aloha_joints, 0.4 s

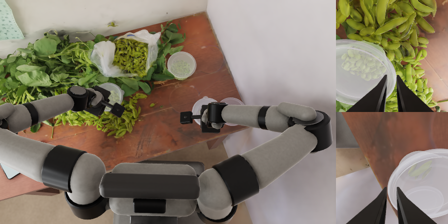R joints -78 53 -110 -118 27 44 -22, 265 -183 80, 0 -1 -100, 100 0 0, 14. L joints -67 65 -96 -112 -12 18 -48, 321 232 80, 0 0 -100, -91 40 0, 14. Camera -27 -28 1186, 29 0 -96, 3 -100 1
[-1.165, 1.137, -1.667, -1.949, -0.215, 0.308, -0.842, 0.15, -1.355, 0.929, -1.922, -2.051, 0.466, 0.769, -0.382, 0.15]

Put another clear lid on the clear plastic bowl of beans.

[-1.189, 1.156, -1.668, -1.969, -0.208, 0.303, -0.858, 0.29, -1.389, 0.950, -1.931, -2.080, 0.460, 0.765, -0.392, 0.29]
